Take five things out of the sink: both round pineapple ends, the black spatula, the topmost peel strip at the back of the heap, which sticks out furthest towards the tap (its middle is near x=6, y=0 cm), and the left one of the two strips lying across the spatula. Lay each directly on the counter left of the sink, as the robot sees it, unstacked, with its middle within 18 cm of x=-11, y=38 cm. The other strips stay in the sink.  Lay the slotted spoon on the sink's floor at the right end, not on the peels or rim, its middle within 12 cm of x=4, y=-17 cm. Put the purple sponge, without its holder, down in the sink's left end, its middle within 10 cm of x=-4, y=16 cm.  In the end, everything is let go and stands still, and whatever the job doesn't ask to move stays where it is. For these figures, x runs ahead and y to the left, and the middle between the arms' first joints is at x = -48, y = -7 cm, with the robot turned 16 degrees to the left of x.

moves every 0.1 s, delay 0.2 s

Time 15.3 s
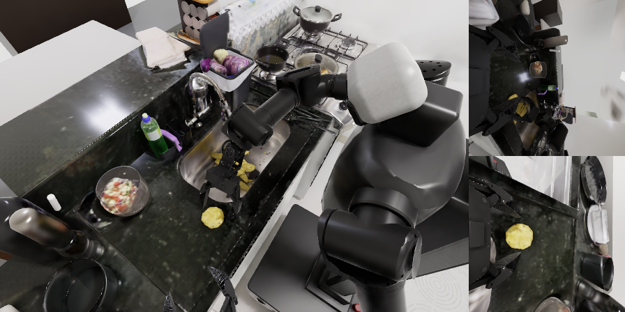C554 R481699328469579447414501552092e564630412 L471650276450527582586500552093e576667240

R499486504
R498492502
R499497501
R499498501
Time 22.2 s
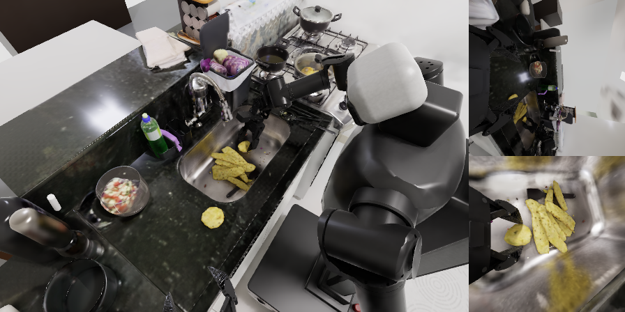C554 R512742436466591476444500583061e605637437 L471650276450527582586500552093e576667240

R498497500
R498497500
R498497500
R498497501
R498497501
R499498500
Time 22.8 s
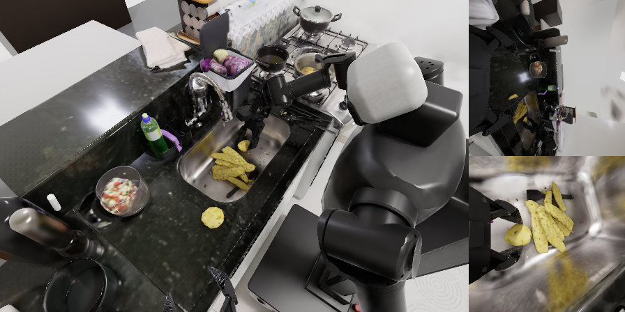C554 R512741435465591476444500583061e605636438 L471650276450527582586500552093e576667240

hold
hold
R498498497500500501490e502500501
R493492489499501503490e504499502
R488483476497502506490e506497503
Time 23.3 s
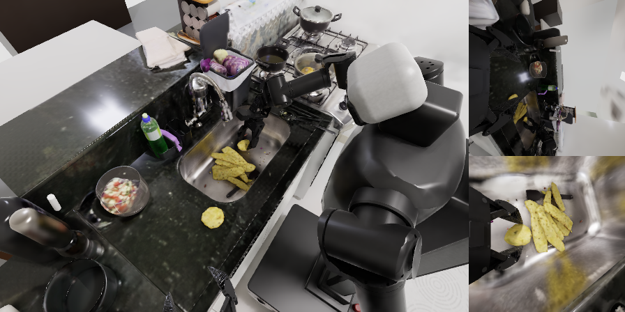C554 R511740435465590476444500583061e606635438 L471650276450527582586500552093e576667240

R485475464495502507490e509496504
R485467456495502508490e511495505
R487460449494502509490e513493506
R494456443494501508490e515493506
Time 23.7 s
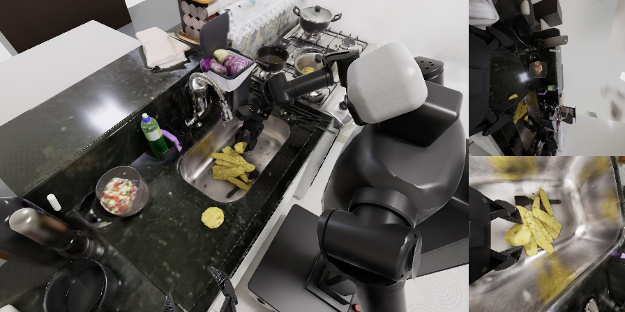C554 R505731423455585474448499585061e609634439 L471650276450527582586500552093e576667240

R501453442494500507490e515492506
R507451441495499507490e516492506
R517456445496499506490e516492506
R522459448497498505490e515492505
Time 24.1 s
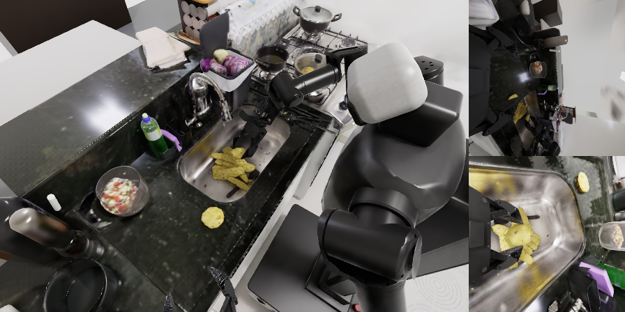C554 R505710398445577468449500586061e615631442 L471650276450527582586500552093e576667240

R526466455498497502490e513493504
R524471463499497502490e510494503
R519479474500498502490e508496502
R513489484e505498501
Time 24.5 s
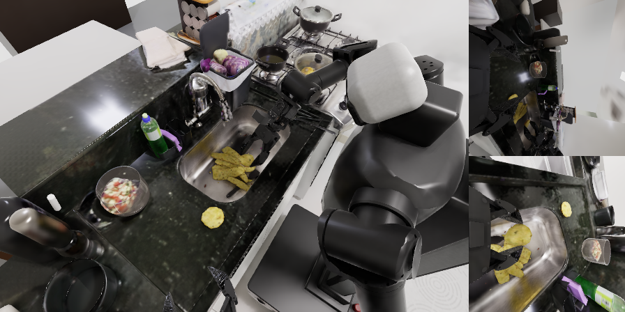C554 R514697381443574464447500585061e620628443 L471650276450527582586500552093e576667240

R505495493e502499500
R501499499
hold
hold
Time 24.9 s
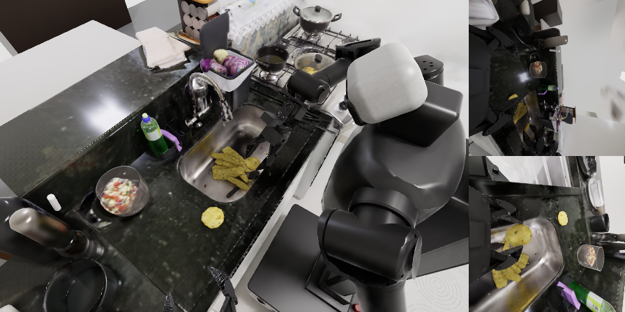C554 R516695378443574464446500584061e621628443 L471650276450527582586500552093e576667240

hold
R496501500e497501499
R485502499500500501490e488505498
R470502495e475510494
R457503491500499502490e462513490
R446502486e453515484
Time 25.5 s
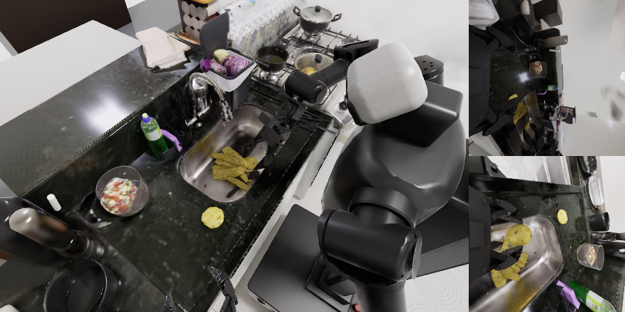C554 R511696378443574464447500585061e615629442 L471650276450527582586500552093e576667240

R441503480500500502490e447516478
R437501473e443514472
R438500467e442512466
R442499461499499501490e444509460
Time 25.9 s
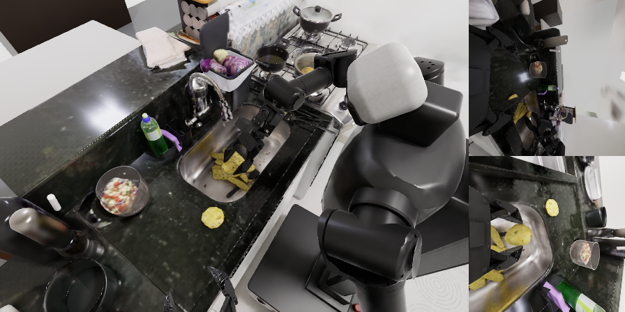C554 R488698372441573464446498584061e596635434 L471650276450527582586500552093e576667240

R448498456e449505457
R457499455499499499490e454502456
R465497456e461499457
R473498462500499498490e469498462
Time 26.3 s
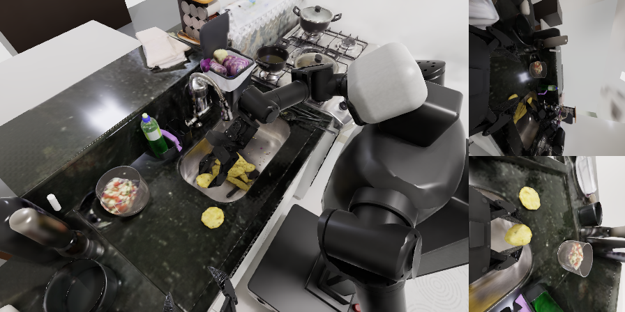C554 R464697354442572463445499584061e574637418 L471650276450527582586500552093e576667240

R482499470e478497470
R490498480e487498482
R496499492e495499493
R499500499
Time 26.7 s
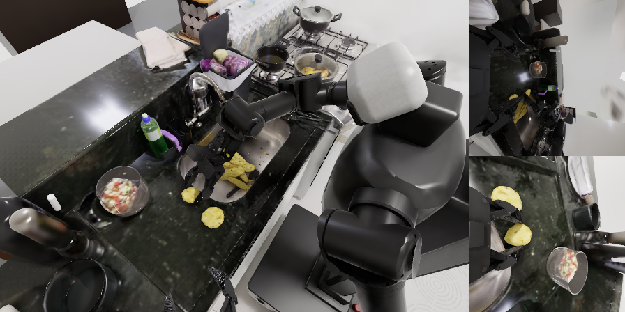C554 R458697344443573462444500583061e566637409 L471650276450527582586500552093e576667240

hold
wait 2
R500506498
R500512498
R501514498500499499490
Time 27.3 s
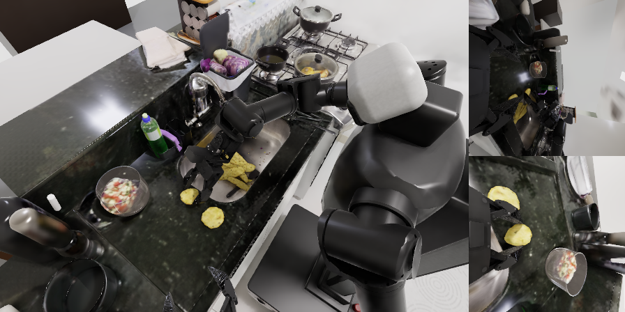C554 R457697345443573463445499583061e565637407 L471650276450527582586500552093e576667240

R502514497
R500512497
R501509497
R502507497e499497502
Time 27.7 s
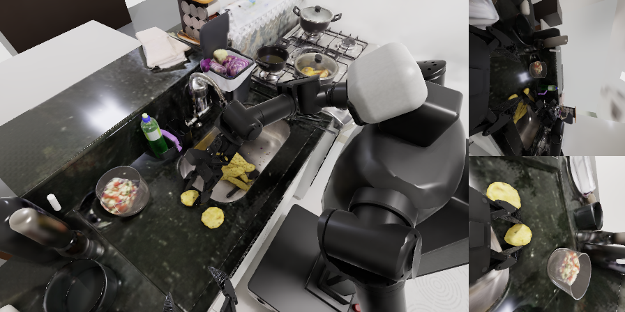C554 R457701345443573462444500583061e565638407 L471650276450527582586500552093e576667240

R501505497e499496502
R500505501501500500524
R500504503500500500524
R501503502500500500521
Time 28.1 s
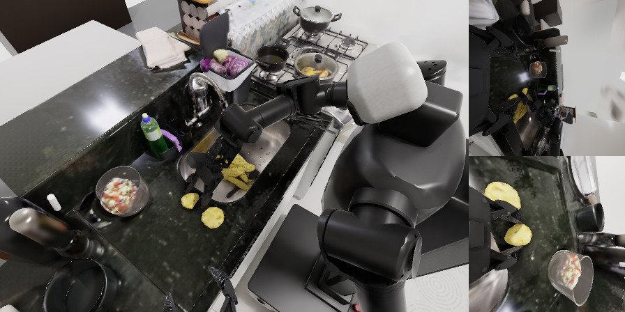C554 R457703343444573462444500583063e565637407 L471650276450527582586500552093e576667240

R501503501500500500509
R501502500
R501502500
hold
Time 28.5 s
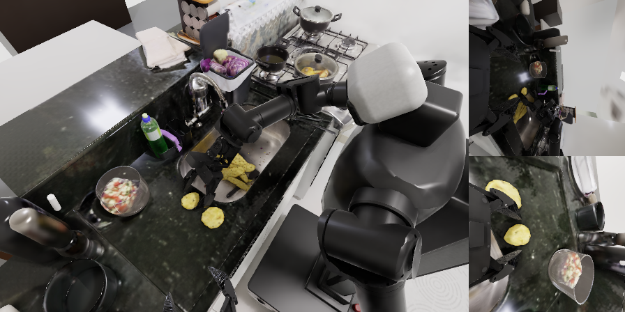C554 R457703344444573462444500583084e565637407 L471650276450527582586500552093e576667240

hold
R502495501
R503490502
R503485503
R502483504
R502482504
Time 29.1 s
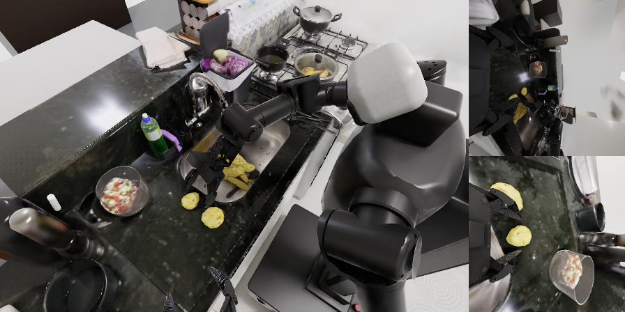C554 R459701344444573461444500583084e565636409 L471650276450527582586500552093e576667240

R502483504e499488508
R501486503e498489507
R499494503
hold
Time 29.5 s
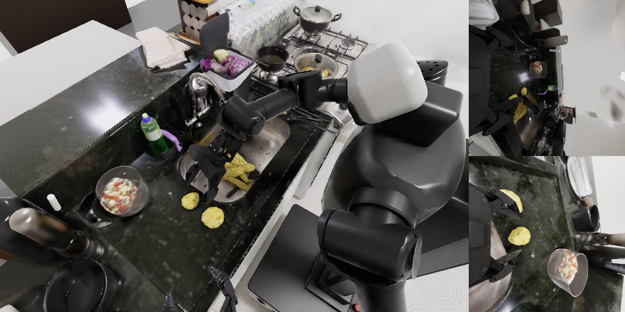C554 R460695345444573461444501583084e566634411 L471650276450527582586500552093e576667240

hold
hold
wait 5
R504500505500501499500e503500504
R515502521499504498500e514503517
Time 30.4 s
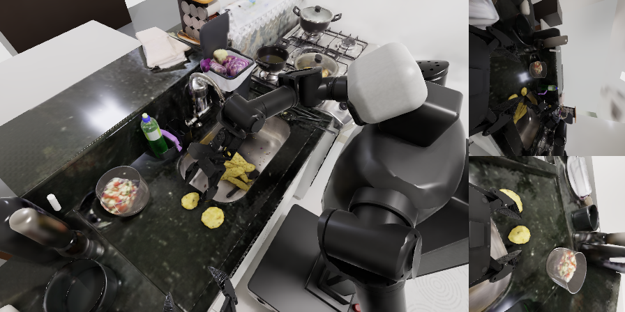C554 R460695346444573462444501583084e568634414 L471650276450527582586500552093e576667240

R528504543498508497500e530506534
R543507559498511495500e545508545
R556506562499512495500e556506547
R563503559500511495500e561502544
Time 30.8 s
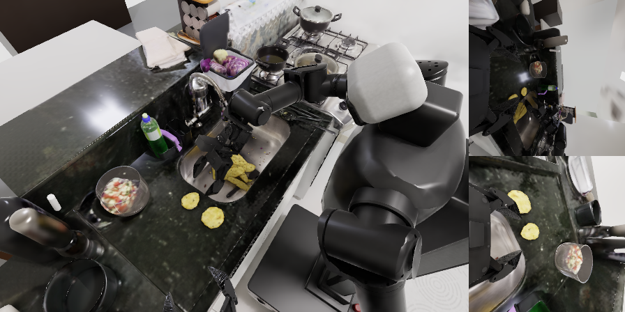C554 R474697362444575467454505589084e580635424 L471650276450527582586500552093e576667240

R565502550501509494500e559498536
R555500538502507495500e549495526
R536499522502504498500e532496515
R515499509e515498506
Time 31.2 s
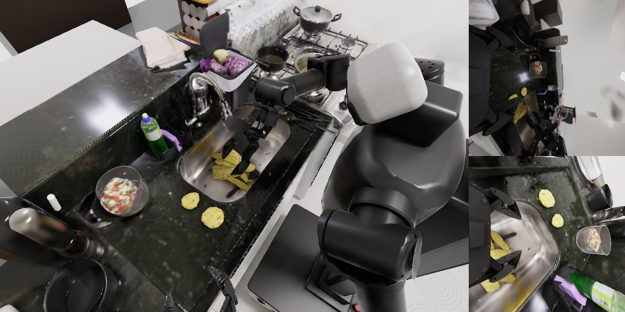C554 R498698380446580474466507594084e597635436 L471650276450527582586500552093e576667240

R504499502
hold
hold
hold
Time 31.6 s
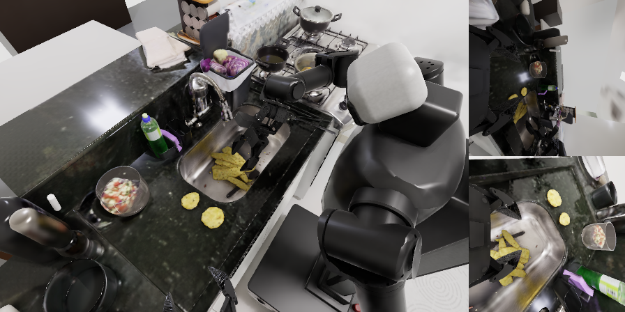C554 R500698381446580475467507594084e604633438 L471650276450527582586500552093e576667240

R502500506499502499500e504499502
R509502518499505498500e512496505
R519505537500510496500e525492510
R532507553500515493500e537488513
R543506563500519492500e547483514
R552504570500522491500e555478512
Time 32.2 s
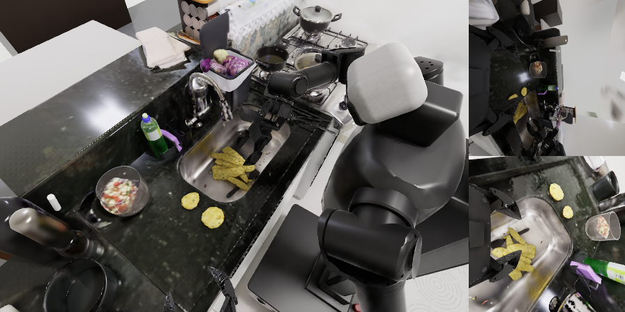C554 R508700393448583481479510597084e613630441 L471650276450527582586500552093e576667240

R562501573501524489500e559473509
R569497572501525489500e561469504
R573493566502525489500e561466498
R575491559502525488500e556464492
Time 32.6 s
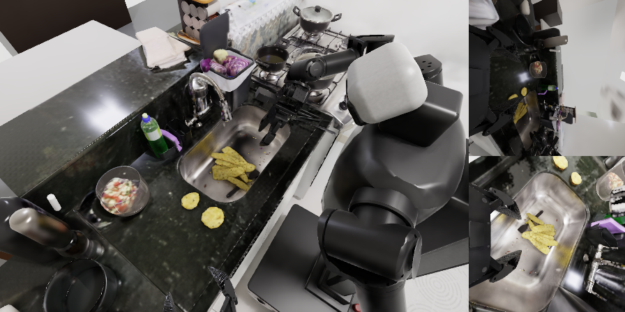C554 R533700420457590496514511598084e635620443 L471650276450527582586500552093e576667240

R572487549502523489500e550464488
R566486540502521490500e544467485
R556486530502517492500e535472485
R542488520502512494500e526478487
